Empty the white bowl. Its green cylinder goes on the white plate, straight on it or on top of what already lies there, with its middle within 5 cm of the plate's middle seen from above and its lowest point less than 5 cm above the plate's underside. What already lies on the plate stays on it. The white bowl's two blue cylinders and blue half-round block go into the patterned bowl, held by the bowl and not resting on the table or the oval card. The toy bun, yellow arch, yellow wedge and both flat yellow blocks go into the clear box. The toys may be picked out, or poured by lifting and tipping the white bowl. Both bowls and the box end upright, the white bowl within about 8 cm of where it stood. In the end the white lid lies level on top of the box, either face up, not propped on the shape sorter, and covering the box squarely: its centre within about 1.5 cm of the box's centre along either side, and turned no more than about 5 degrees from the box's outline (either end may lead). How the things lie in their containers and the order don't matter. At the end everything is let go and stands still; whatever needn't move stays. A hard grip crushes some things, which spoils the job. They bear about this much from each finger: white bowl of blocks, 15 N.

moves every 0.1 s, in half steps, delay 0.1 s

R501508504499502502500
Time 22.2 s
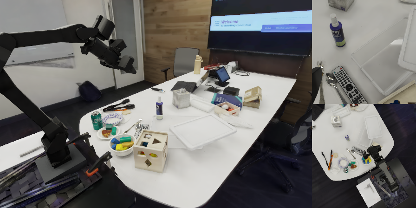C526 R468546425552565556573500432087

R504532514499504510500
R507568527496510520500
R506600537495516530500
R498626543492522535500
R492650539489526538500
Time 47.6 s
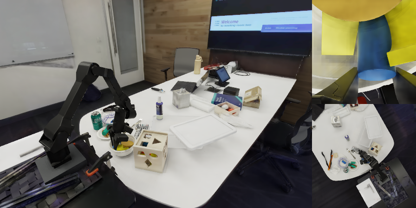C526 R440645412478592466554483418026

R482446497
R488430498
R492422498
R496418499
R496418499
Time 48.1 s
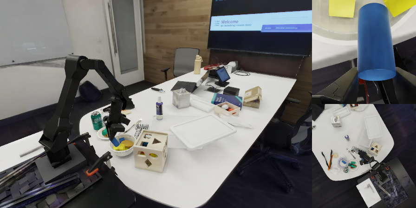C526 R437629411478592466554483418026

R498450499
R499482502
hold
hold
hold
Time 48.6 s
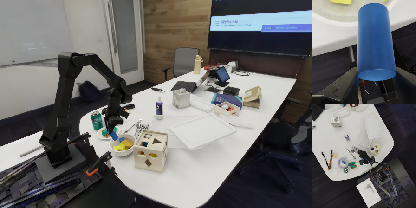C526 R437621411478592466554483418026

hold
R500504513502500499500
R502516551514498496500
R501528602529494492500
R493536650543490490500
R479536684550488492500
R460530705557486496500
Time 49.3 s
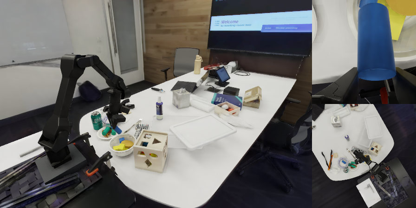C526 R436627434484598485558497418026

R439518711561482499500
R418506705562480502500
R405494685557480506500
R405488651548482508500
R419488609535484508500
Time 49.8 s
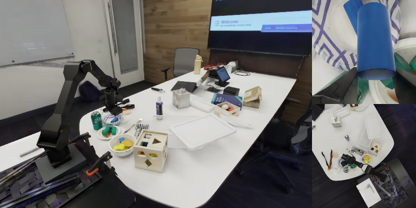C526 R417630482481593531569535437026

R449492564522490504500
R480496525510496503500
R498498506
hold
hold
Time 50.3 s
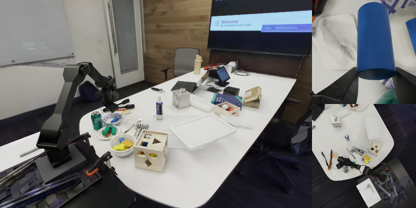C526 R409629494476587542571545446026

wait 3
R501510498
R501520498
R498528499
R498526499
R500526500
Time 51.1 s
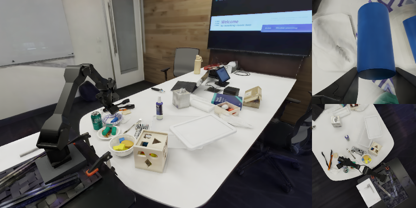C526 R409633494476587542571545446026

R500526500
R500526500
R500526500
R500526500
R500526500
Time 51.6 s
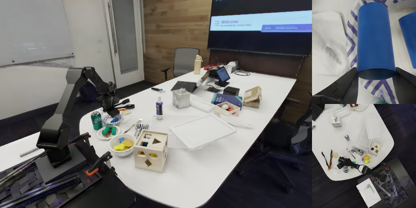C526 R409639494476587542571545446026

R499526502
R499526502
R500522500
R502514501
R500508500500500500514
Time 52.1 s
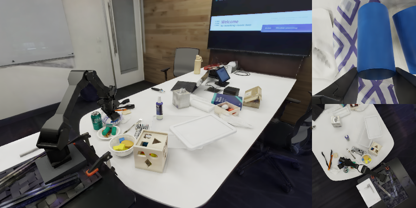C526 R409645493476587542571545446026

R500504500500500500513
R499500502500500500508
hold
hold
hold
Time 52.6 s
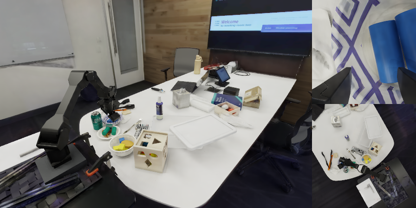C526 R409646494476587542571545446038

hold
hold
R506482495
R505462489
R505440491
R501426498
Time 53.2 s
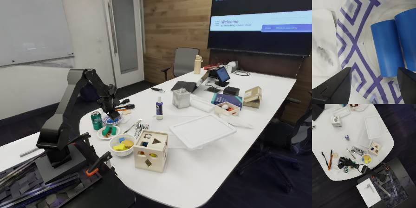C526 R409641493476587542570545446038

R500450500
R500482500
hold
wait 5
R503500497501500498500
R513500491500496494500
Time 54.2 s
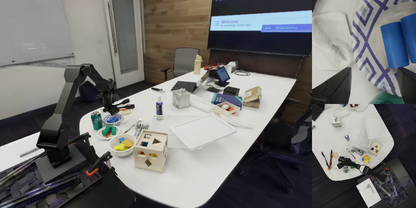C526 R410633492476587542571545446038

R522502482499492489500
R536502471498488487500
R547506460495484482500
R554504451494480477500
R556504444492478477500
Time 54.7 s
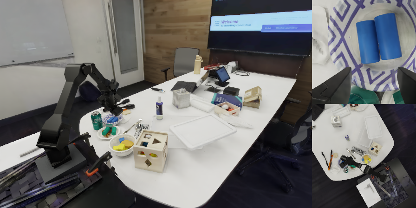C526 R417634485481591538580536452038

R561504437490476476500
R562504427488472476500
R560504420487468475500
R558502417486468477500
R555502414485466481500
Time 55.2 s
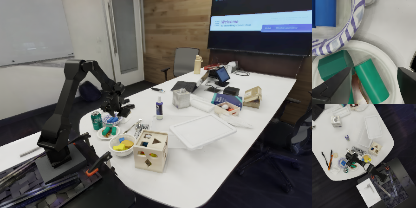C526 R432635468493596526595515471038

R549502412482466482500
R543502413482466484500
R535500417481468486500
R530498421483470489500
R526498428484472491500
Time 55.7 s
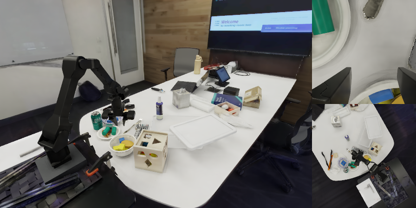C526 R443635446500599511600500499038

R518498439487476494500
R513498450490480497500
R509498463492486498500
R508498479494492498500
R502500492
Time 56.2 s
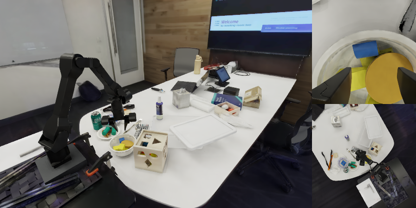C526 R447635433502600502599497517038

hold
hold
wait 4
R502510501501500504500
R503522503502502509500
R505528504501502511500
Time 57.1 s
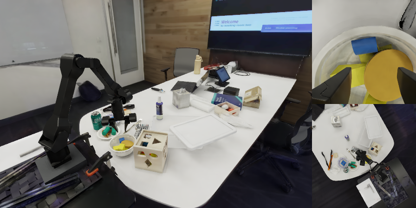C526 R447636433501600501599499517038

R503528505500502513500
R503528505498502512500
R503526503498502512500
R503526503501502511500
R503528503501502511500
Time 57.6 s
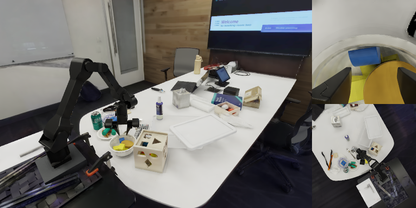C526 R448642434491600501599508515038

R501528504500502506500
R497530503
R496526501
R496522499
R497514497
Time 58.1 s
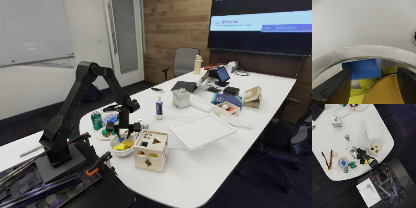C526 R448649434488599501598512514038

R498510499
R498506499499500502484
R498502499500500500484
R498500499500500500494
R501500498500500500508
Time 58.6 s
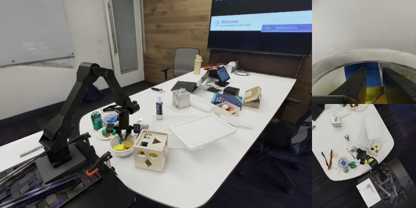C526 R448651434487599501598512514019

hold
hold
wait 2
R500488500
R500480500
R500458500
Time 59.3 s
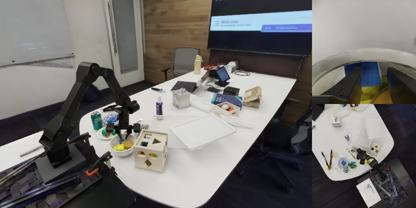C526 R448649434488599502598512514021

R500444500
R500434500
R500432500
R500432500
R500432500
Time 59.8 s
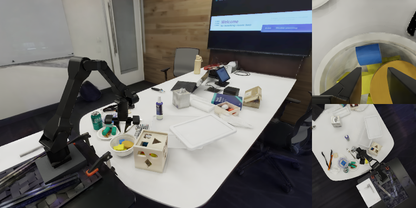C526 R448635434487599501598512514021

R500458500
R500486500
hold
hold
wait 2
R502512499501498502517
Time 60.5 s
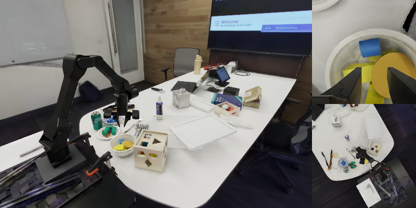C526 R448628435488599501598512514021

R504522495503494505517
R504518495503496505507
R503518497503496503500
R505524497503494505500
R505520497
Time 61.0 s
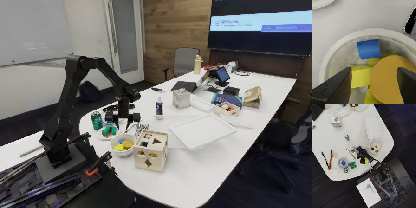C526 R449632434484599503597515518038

R505518497503496503500
R505522497505496504500
R503518497503496505500
R500518500
R497520503
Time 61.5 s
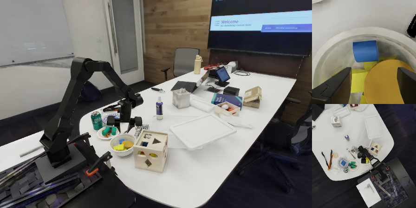C526 R450637433481598505596518522038

R494524500
R496524501
R496526501
R495526503
R493524502
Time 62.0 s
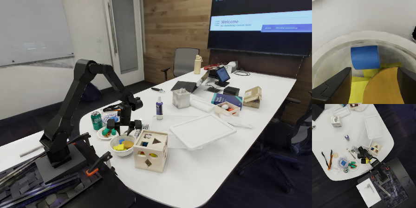C526 R449643433480598505596518522038

R493524502
R496528501
R495530503
R496518501
R496514499
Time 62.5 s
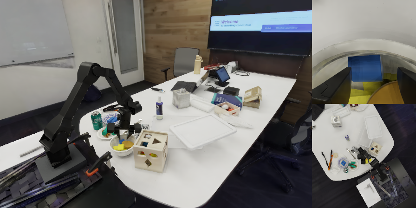C526 R448649433480598504596518522038

R498516501
R498514501
R499506502
R500502500501500498484
R500502500501500498484
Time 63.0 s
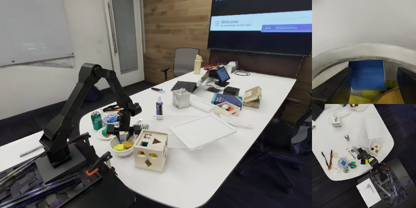C526 R447652434480598505596518522033

R500502500500500500494
R500500500500500500506
hold
hold
hold
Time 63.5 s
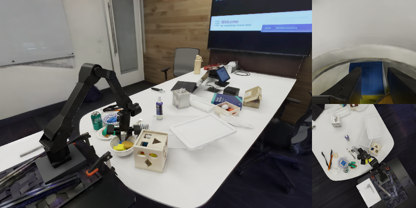C526 R447652434481598505596518522021

hold
R500488500
R500476500
R500458500
R498446499
R500430500
R500424500
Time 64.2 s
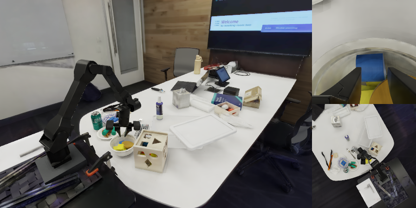C526 R447643434481598505596517522021

R502420501
R500420500
R500452500
R500484500
hold
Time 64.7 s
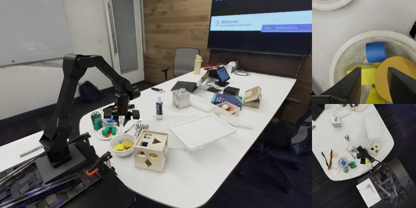C526 R447627434481598505596518522021

hold
hold
R499512498499498498517
R499522498499494496517
R499530498498492493507
R499528498498492493500
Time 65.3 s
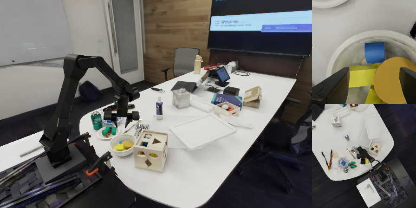C526 R447630434483598504596516524039

R497528497498492493500
R499528498500492494500
R499528496498492493500
R499528496498494493500
R497528497498494493500
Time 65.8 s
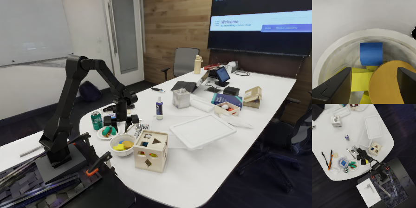C526 R447637433489599502595510530037

R499528498500492494500
R499528498498492493500
R497530495498492493500
R499528498498492493500
R499528498500492494500
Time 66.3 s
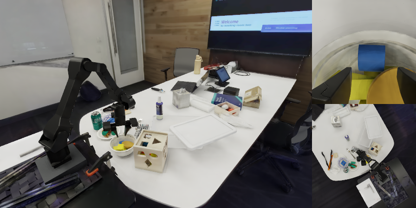C526 R446644432494600500593505536037

R499528496498492493500
R497528495498492493500
R499528498499496496500
R500530500
R500526500
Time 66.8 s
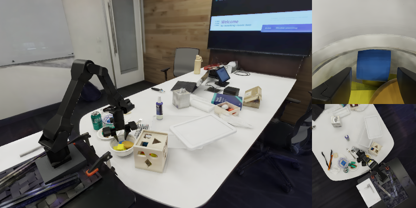C526 R446651431499600498591501541037

R500522500
R499514502
R499508502
R501502502500500500484
R499500502500500500484
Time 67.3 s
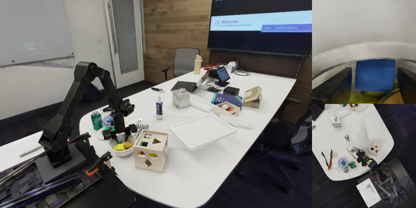C526 R446655431499600498591501541033

R501500502500500500493
R500500500500500500495
R500500500500500500495
R501500498500500500495
R498490499500500500505
R500478500
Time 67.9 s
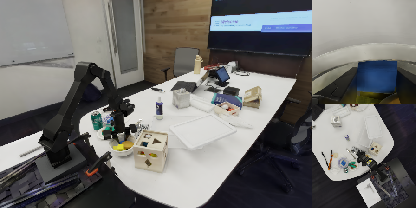C526 R446654431499600498591501541028

R500458500
R500444500
R500430500
R500424500
R502420501
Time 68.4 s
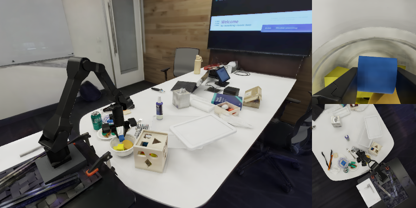C526 R446642431499600498591501541028

R502420501
R502452501
R499484502
hold
hold
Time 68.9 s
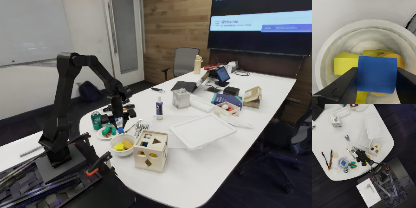C526 R446630431499600498591501541028

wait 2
R501500504
R499500516502506501500
R497500537504512501500
R492502554505518504500
R488502567507524506500
R482502580508528507500
R476506589508532507500
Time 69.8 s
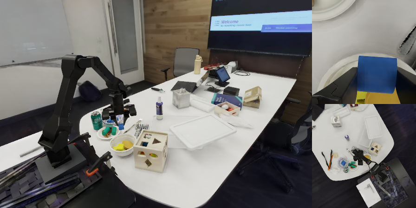C526 R444631443497600502596502528028

R469508595508536509500
R463508597507538511500
R457510596507538512500
R451510594505536512500
R446512588504536514500
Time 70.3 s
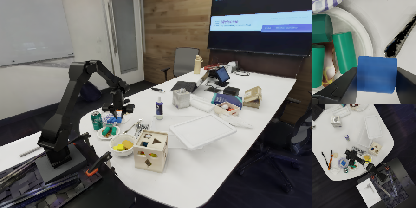C526 R435633467491599510600509497028

R443512579504534514500
R444514569502532513500
R446512561500528513500
R451510552500526513500
R457508539501520511500
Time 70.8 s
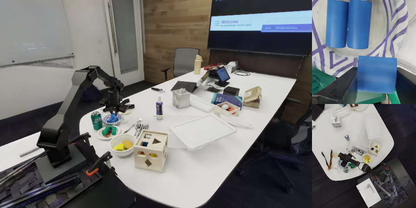C526 R421637484484598515593520470028

R469506528500514506500
R480504517499508504500
R492500506
hold
hold
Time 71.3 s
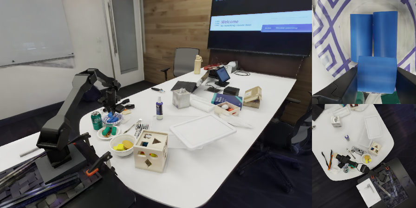C526 R416639489481597516589524462028

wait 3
R502510501
R500520500
R498526499
R501526498
R500526500
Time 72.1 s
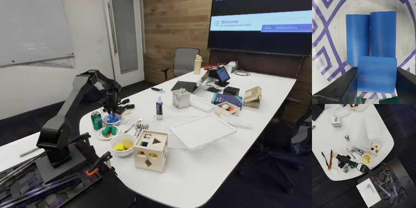C526 R416642489481597516589524462028

R501526498
R498524499
R500524500
R500522500
R500518500
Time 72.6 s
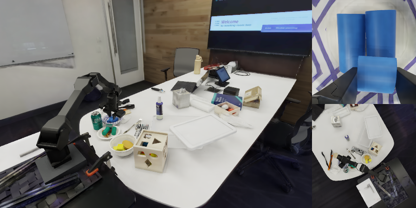C526 R416648489481597516589524462028

R498508501502500501514
R501506498500500500512
R501506498500500500507
hold
hold
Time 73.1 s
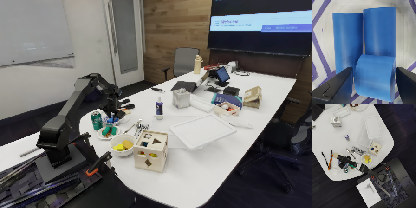C526 R416650489481597517589524462037

hold
hold
hold
R501482496
R506462495
R505424497
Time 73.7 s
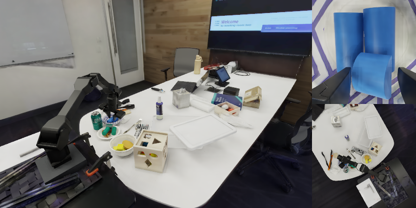C526 R416647489481597517589524462038

R501398498
R500430500
R499476502
R499506498
hold
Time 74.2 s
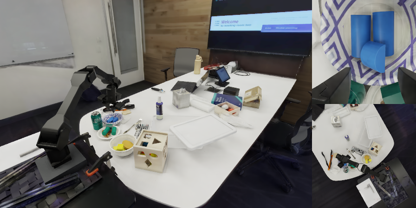C526 R416633489481597517589524462038

hold
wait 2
R507504492494506498500
R527514464481520492500
R548526429467538486500
R569534395455554476500
